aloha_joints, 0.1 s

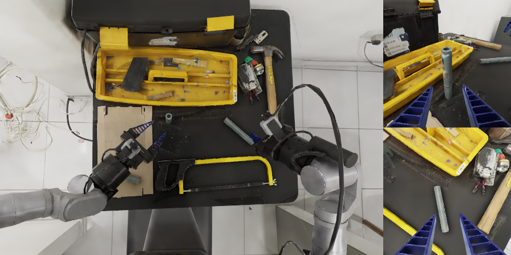R joints 3 -33 -9 -120 -50 79 -123, 336 -280 129, 44 33 -83, 64 -76 3, 42. L joints -36 50 -95 -96 -86 47 -46, 334 43 105, 70 -68 -22, -69 -72 0, 53. Camera 285 7 870, 7 -10 -99, 1 -100 10
[-0.621, 0.871, -1.661, -1.682, -1.507, 0.822, -0.798, 0.51, 0.060, -0.572, -0.161, -2.092, -0.878, 1.383, -2.139, 0.41]

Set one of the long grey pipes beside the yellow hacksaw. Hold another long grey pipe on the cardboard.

[-0.621, 0.871, -1.661, -1.682, -1.507, 0.822, -0.798, 0.51, 0.060, -0.607, -0.136, -2.023, -0.905, 1.388, -2.222, 0.41]
